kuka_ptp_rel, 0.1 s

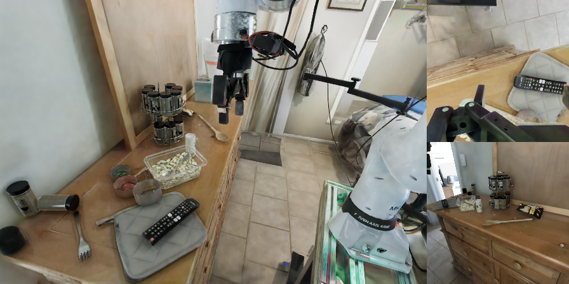R joints 6 -19 10 -122 13 98 14, 399 172 287, -14 15 -98, 2 99 15, 88. Camera 234 599 505, 38 -76 -53, -88 -47 5

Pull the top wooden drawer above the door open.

PTP_REL {A1 -0.96, A2 1.21, A3 -1.10, A4 0.07, A5 1.47, A6 0.89, A7 -3.53}
